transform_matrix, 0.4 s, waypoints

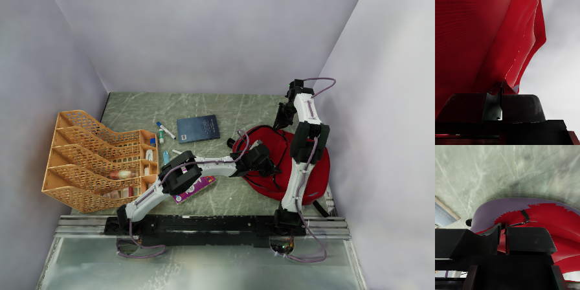R 453 -330 90, 22 15 -96, -30 -93 -21, 10. L 233 -318 65, 30 -80 -52, 19 -49 85, 0. Camera -185 -18 960, 52 -2 -85, 0 -100 3
right matrix: 0.930 -0.299 0.216 0.453 -0.334 -0.930 0.153 -0.330 0.155 -0.214 -0.964 0.090; gripper: 0.010
left matrix: 0.936 0.187 0.298 0.233 0.352 -0.490 -0.798 -0.318 -0.003 0.851 -0.524 0.065; gripper: 0.000

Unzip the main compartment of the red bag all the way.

right matrix: 0.969 -0.142 0.205 0.457 -0.170 -0.977 0.126 -0.311 0.182 -0.157 -0.971 0.070; gripper: 0.000
left matrix: 0.940 0.200 0.277 0.228 0.342 -0.547 -0.764 -0.309 -0.002 0.813 -0.582 0.045
